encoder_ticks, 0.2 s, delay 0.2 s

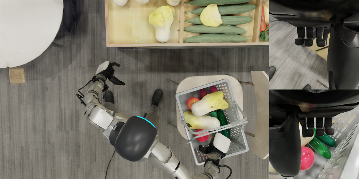R joints 27 -84 23 28 -10 -31 -24, 116 -375 322, -6 48 -87, 99 -8 -11, 82, tips -60 60 185, -64 156 191, -53 90 120, -71 98 115, -89 105 108. L joints -5 22 -19 63 -4 -17 5, 154 192 154, 36 -70 -61, -59 -68 43, 107, tips -27 -42 191, -29 -165 198, -30 -90 129, -51 -94 125, -70 -101 123. Camera 232 105 1731, -7 -2 -100, 54 -84 -2
2352,1096,2314,2362,1931,1701,1771,82,-60,60,185,-64,156,191,-53,90,120,-71,98,115,-89,105,108,1990,2296,1834,2765,2000,1851,2110,107,-27,-42,191,-29,-165,198,-30,-90,129,-51,-94,125,-70,-101,123

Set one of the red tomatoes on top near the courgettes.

2358,1093,2308,2358,1947,1719,1780,90,-60,60,185,-64,156,191,-53,90,120,-71,98,115,-89,105,108,1990,2296,1834,2765,2000,1851,2110,107,-27,-42,191,-29,-165,198,-30,-90,129,-51,-94,125,-70,-101,123
